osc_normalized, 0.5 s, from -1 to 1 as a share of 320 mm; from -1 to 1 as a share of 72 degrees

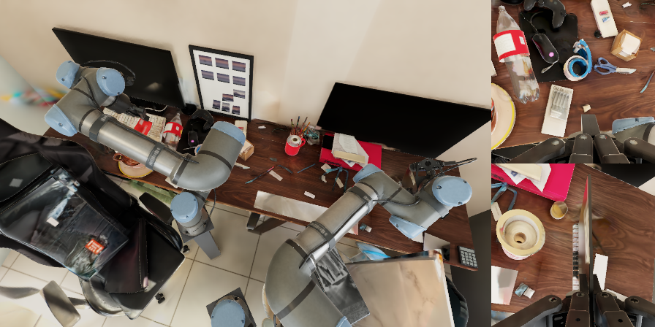R 795 -170 385, 50 17 -85, 79 -49 36, 4. L 4 550 447, 44 4 -90, 65 -71 28, 0. Camera 77 -209 1194, 22 45 -86, 90 -45 0

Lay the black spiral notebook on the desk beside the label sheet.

[-0.017, -0.001, 0.026, -0.006, -0.017, -0.004, 1.00, 0.000, 0.000, 0.000, 0.000, 0.000, 0.000, 1.00]
